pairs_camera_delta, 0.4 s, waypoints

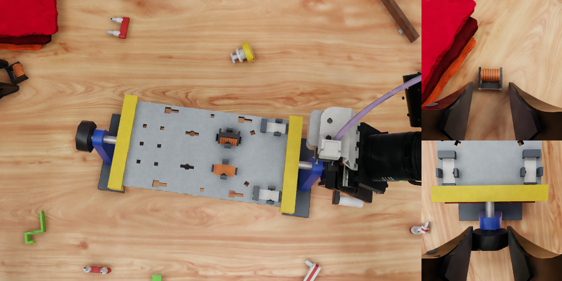R 163 37 648, -70 7 71, 13 -96 23, 44. L -353 -113 786, 81 -34 48, 49 84 -22, 46. Camera 755, 0 -24 -97

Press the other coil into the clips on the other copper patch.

R: rotation rx=+0.0 ry=+0.0 rz=+0.0 grip=-44 | L: position x=+0 y=+0 z=+0 rotation rx=-0.1 ry=-0.1 rz=+0.0 grip=-44
